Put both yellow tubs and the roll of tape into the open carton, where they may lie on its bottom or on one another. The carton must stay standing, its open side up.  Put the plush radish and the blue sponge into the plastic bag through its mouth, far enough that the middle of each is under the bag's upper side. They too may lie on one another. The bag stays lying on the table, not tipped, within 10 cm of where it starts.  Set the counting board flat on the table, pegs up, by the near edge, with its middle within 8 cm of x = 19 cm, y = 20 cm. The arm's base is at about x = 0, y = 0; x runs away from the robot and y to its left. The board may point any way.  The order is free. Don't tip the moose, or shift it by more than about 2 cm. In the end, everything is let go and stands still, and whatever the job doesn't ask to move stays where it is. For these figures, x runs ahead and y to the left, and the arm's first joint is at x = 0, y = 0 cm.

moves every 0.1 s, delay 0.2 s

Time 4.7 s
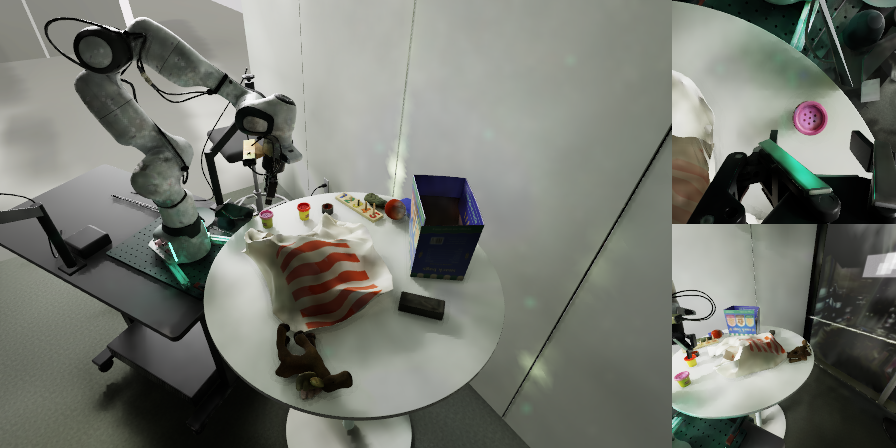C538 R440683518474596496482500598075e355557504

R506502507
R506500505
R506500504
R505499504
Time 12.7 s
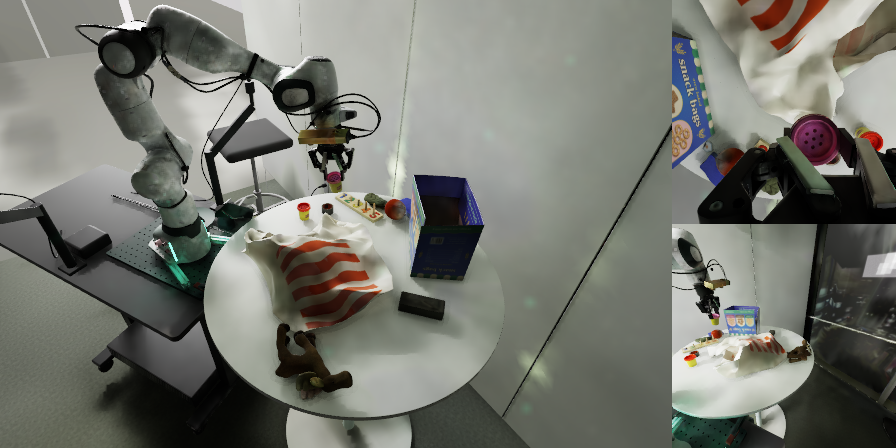C538 R502651500511599493402512518050e377555497

R549495491499486497490
R554493491498484496490
R558492490498483496490
R560493489498482496490
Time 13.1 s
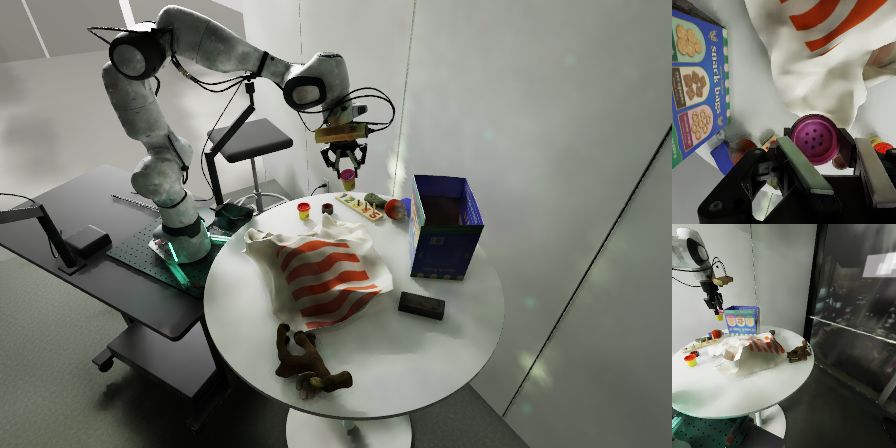C538 R513647497515599493401515504050e384556496

R559494489498482497490
R560495489497482496490
R562495489497482496490
R559496490497483496490
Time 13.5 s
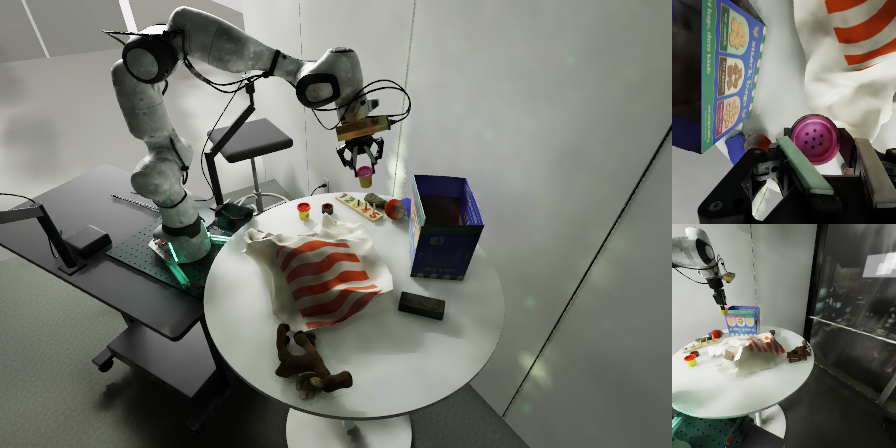C538 R526643494520598493403519485050e393558495

R560497490496483496490
R561497490496482496490
R558498491496483496490
R560499491495482496490
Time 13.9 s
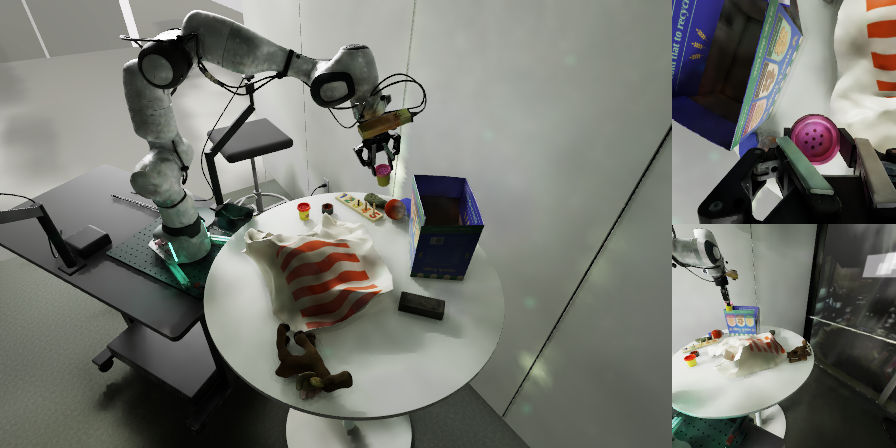C538 R539639491526596493408522467050e401561494

R562500491495482496490
R559501493495483496490
R561502493495483496490
R562503493495482495490
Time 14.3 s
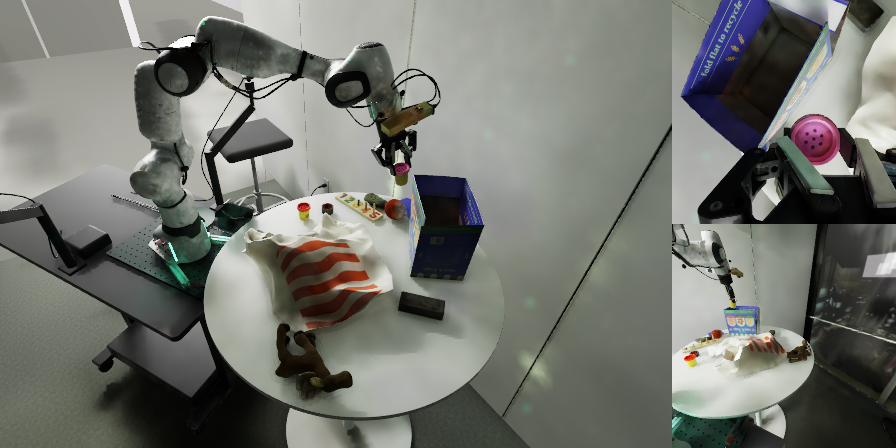C538 R552636488531595493417523450050e410565493

R559504494495483496490
R561505494495483495490
R562506494494483495490
R561506495495484496490
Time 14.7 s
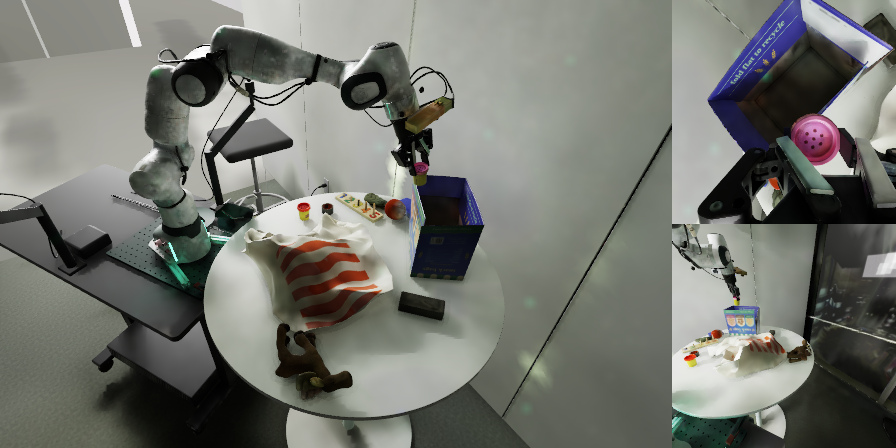C538 R565634485536593492428523435050e420571491

R557508496495486496490
R550510497496488497490
R542511498497490499490
R535511500498492500490
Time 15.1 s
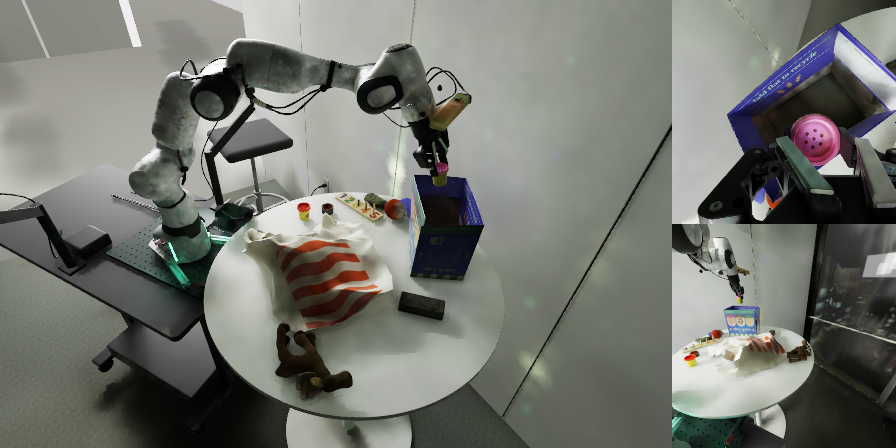C538 R578633482542590492439522424050e429579489

R530510501498493500490
R523510503499495500490
R519511504500496501490
R517512504500496501490
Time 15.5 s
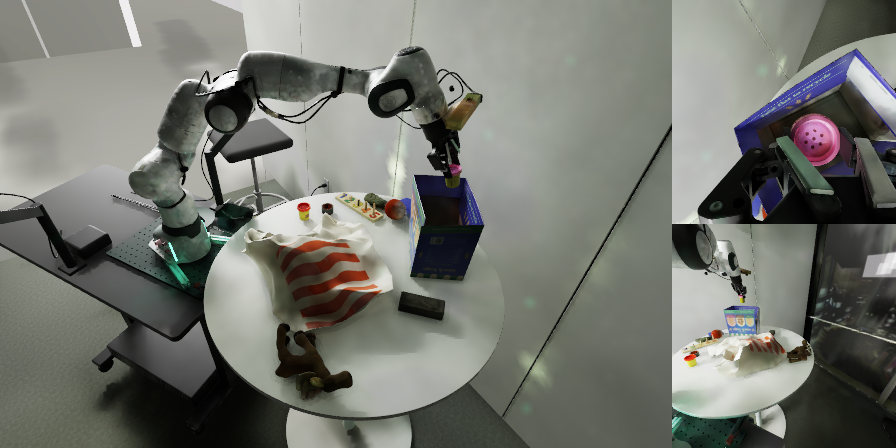C538 R585633480545589492445520419050e435586489

R517512504500496501490
R517512504499496501490
R517513504499496501490
R515513505500497501490
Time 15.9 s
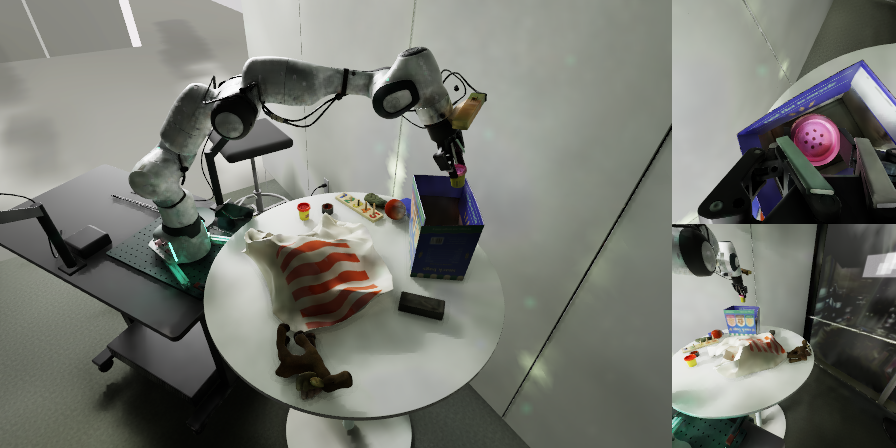C538 R588633480545589492448519417050e438589488

R512513507
R509513507
R507513508
R506513508
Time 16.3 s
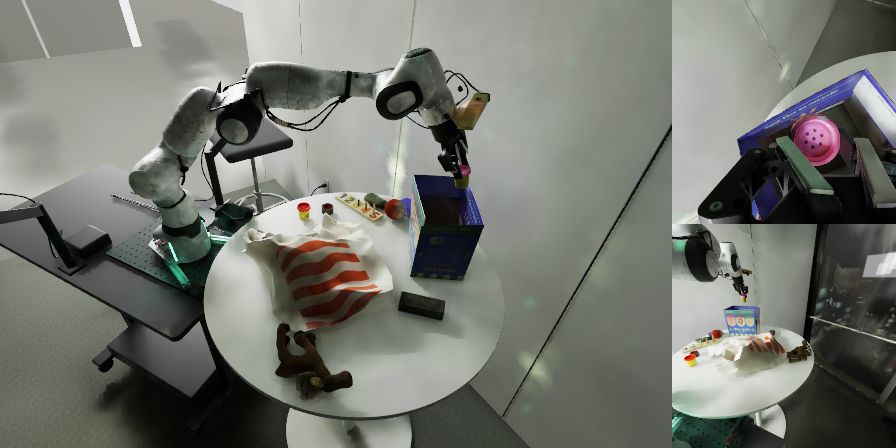C538 R590633479546588492449519416050e440592488

R505513508
R506510507
R505505505
R504500503
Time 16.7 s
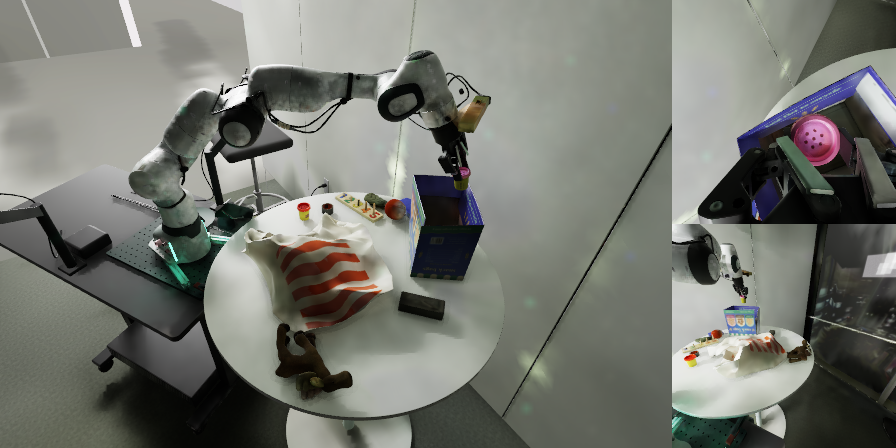C538 R591636480544589493450519416050e441594488

R501497501
R500496500
R499497499
R498499499
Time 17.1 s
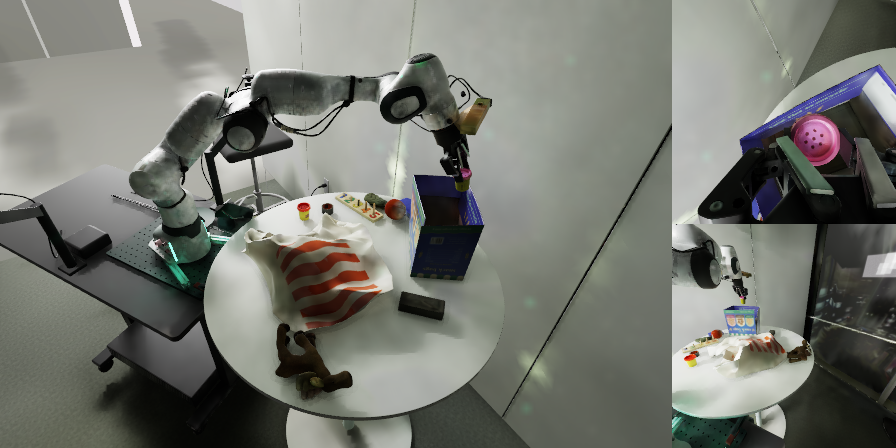C538 R592636481545589494450519416050e442596489

hold
R498502500
R498502500
R498502500
R498502500
R498501500
hold
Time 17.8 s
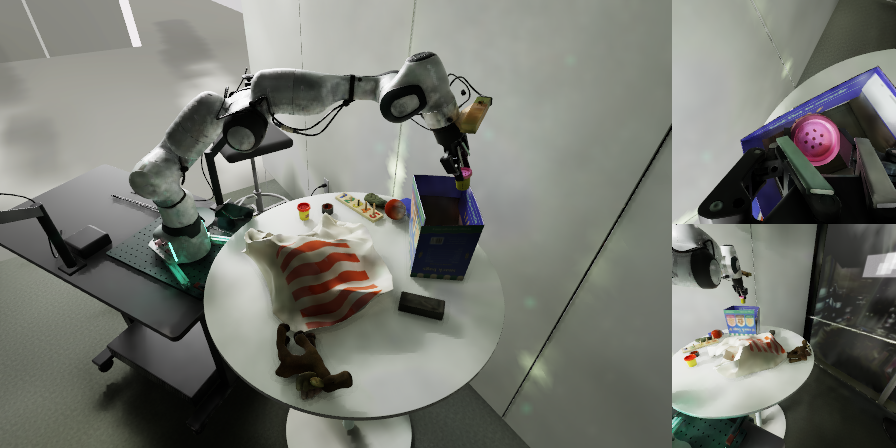C538 R592636481545589494450519416050e442596489

hold
hold
R499498500
R499498500
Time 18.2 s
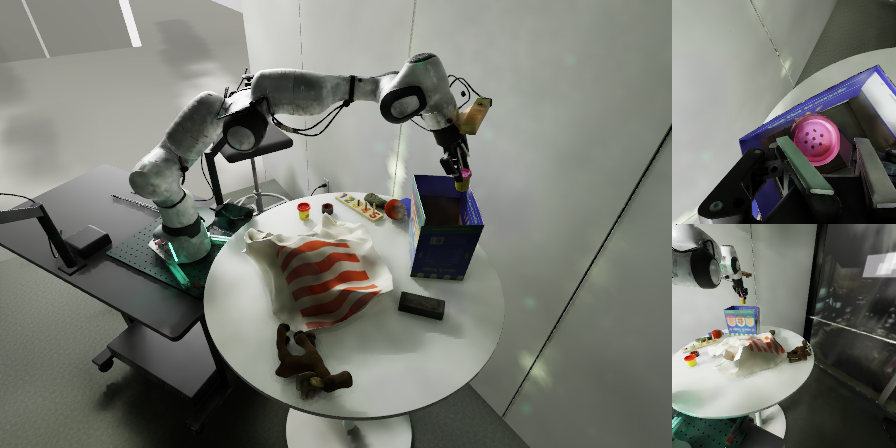C538 R592637481544589494450519415050e442596489

hold
hold
hold
hold
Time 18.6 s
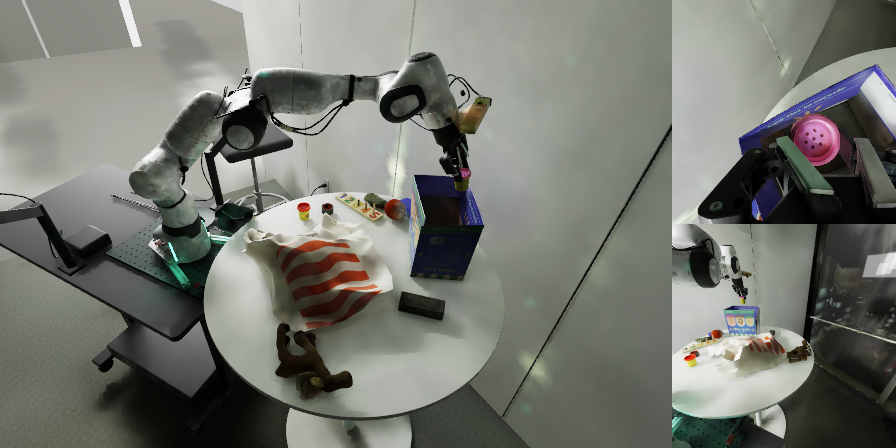C538 R591636481544589493450518415050e442596489

R502500500
R502500500
hold
hold
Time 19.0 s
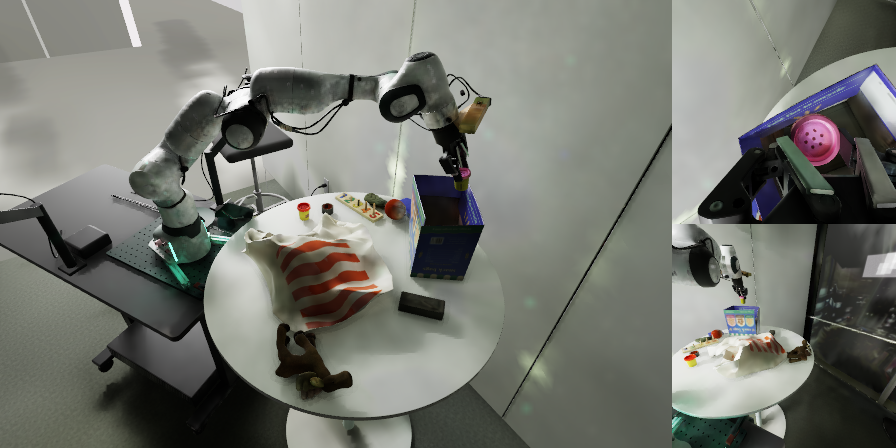C538 R591636481544589493450518415050e442595489

R501515502501500501490
R500529503501500503490
R500543504502500504490
R501550504502500505490
R502547504503501504490
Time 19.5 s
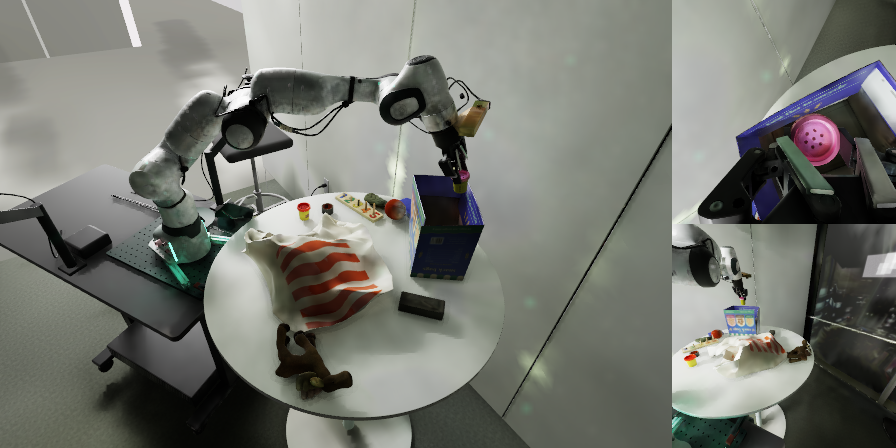C538 R590642482542590494450517415050e442596489

R503547504503501504490
R503546504503501504490
R503542504503501504490
R503544505503501504490
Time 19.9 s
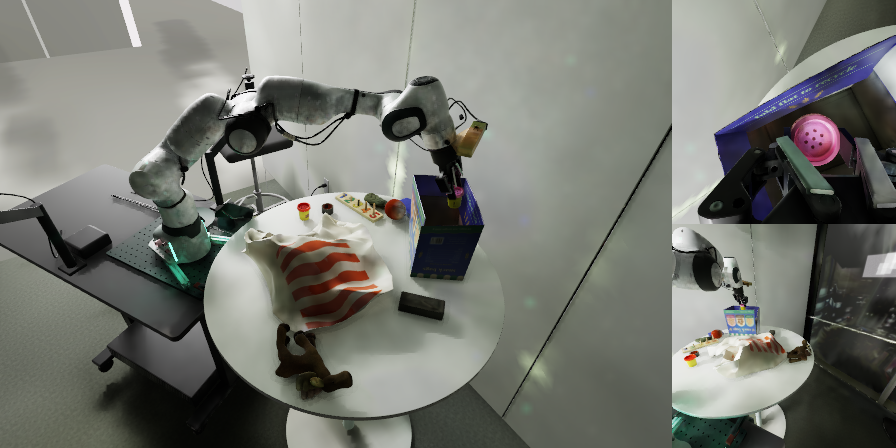C538 R590656483537593495449516415050e444599488

R503545505503501503490
R503542506503501503490
R502544506503502503490
R501545507503502503490
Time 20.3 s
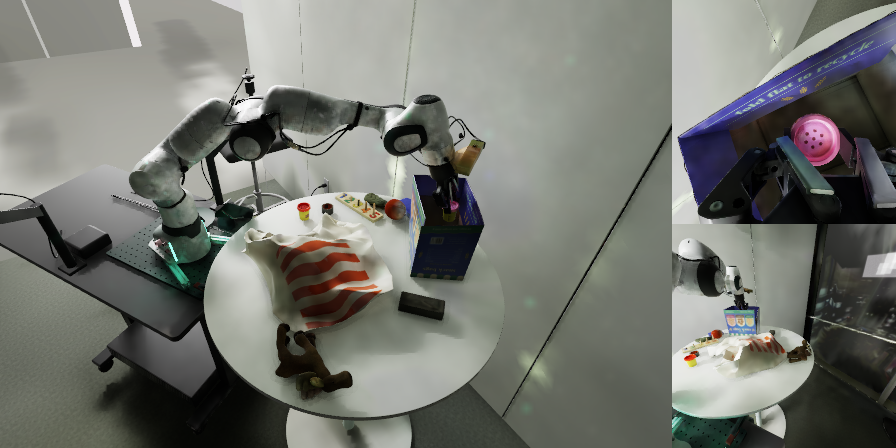C538 R589669483532594496449514415050e446604488

R502538507503502503490
R502535507503501502490
R502529507503501502490e507520495
R503525506503501501490
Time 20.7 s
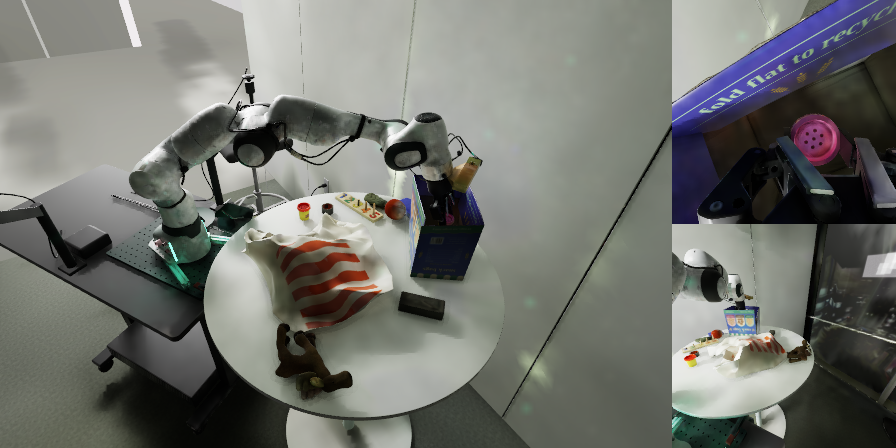C538 R587682484528596497448513416050e448608488

R504517504
R504514500
R504513499501502500490
R503512500
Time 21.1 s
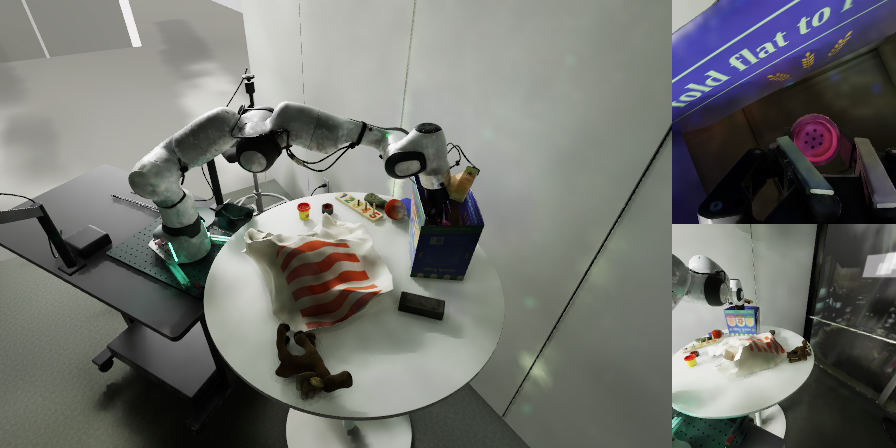C538 R587688486527596499448514416050e449611487

R503513500
R504511500
R503511500501502500490
R503511500
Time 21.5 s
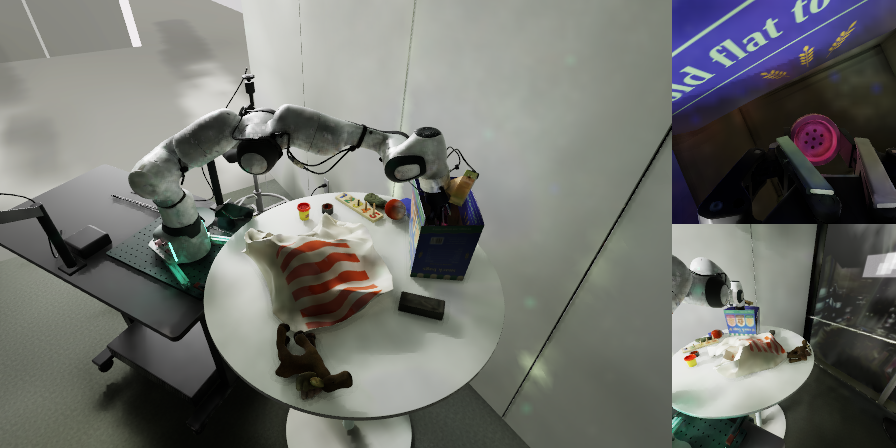C538 R587691486526597500447514416050e449612487

R503511500501502501490
R503509500
R504506500
R504503500
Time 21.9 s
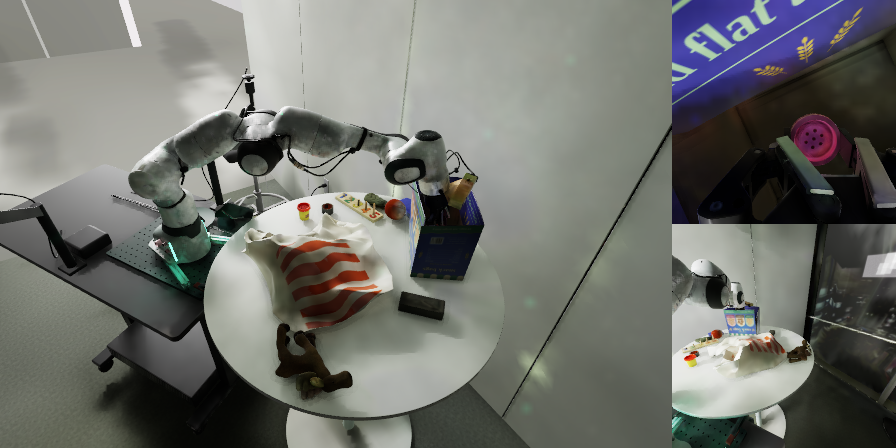C538 R586693486525597500447514416050e449613487

R505502500
R505501500500501500517
R505501499500501500517
R504501499500501500517
